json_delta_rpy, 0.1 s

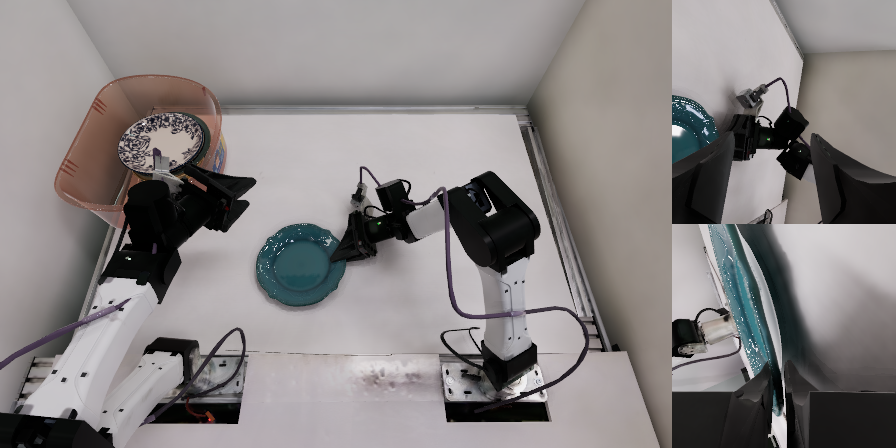R 270 13 21, -9 89 -45, 3 -45 -89, 6. L 305 192 240, 86 -40 -33, 18 -37 91, 59. Camera -109 11 854, 49 0 -87, 0 -100 0

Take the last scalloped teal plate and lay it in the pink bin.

{"right": {"position": {"x": 0.9, "y": -3.5, "z": 16.1}, "rotation": {"roll": 1.3, "pitch": 0.1, "yaw": 0.0}, "grip": 0.00}, "left": {"grip": 0.69}}
